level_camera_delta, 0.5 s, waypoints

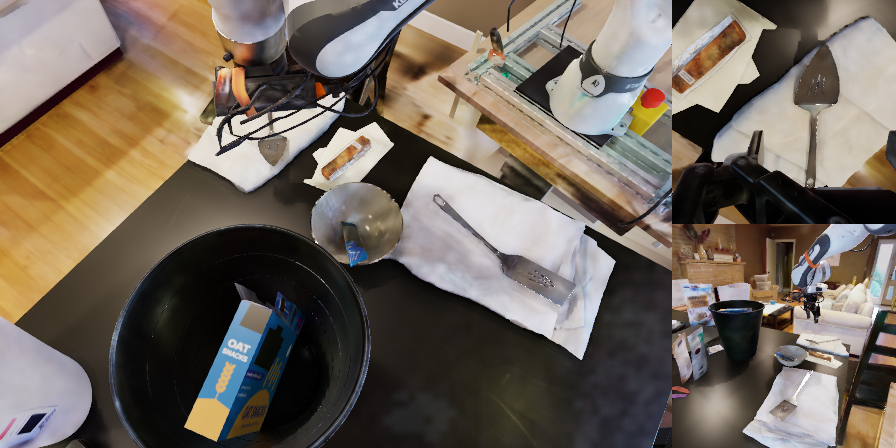R -111 561 512, -2 98 20, -99 1 -13, 88. Camera 737, 0 89 46, 100 0 0

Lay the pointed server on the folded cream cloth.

R496501498501501501500
